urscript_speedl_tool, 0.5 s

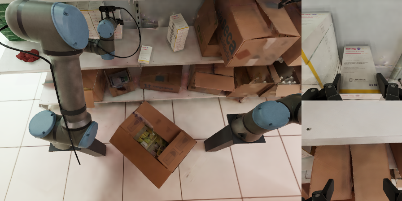R 543 430 602, -2 87 49, 100 1 4, 88. L -246 717 893, -6 50 86, 100 0 7, 67. Camera 853, -1 91 42, 100 1 0

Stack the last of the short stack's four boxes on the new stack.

speedl(in_tool([0.000, 0.000, 0.000, 0.00, 0.00, 0.00]), a=5) # right
rq_move(0) # right
speedl(in_tool([0.001, 0.001, -0.018, 0.00, 0.00, 0.00]), a=5) # left
rq_move(32) # left
